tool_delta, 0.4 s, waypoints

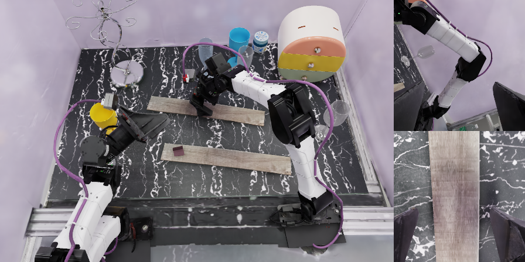R -11 913 612, -64 75 12, 20 1 98, 90. L -108 649 390, 75 -24 62, 3 -92 -39, 89. Camera 962, -3 88 47, 100 3 0

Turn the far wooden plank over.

R478502526502500497501 L501500500500500501501
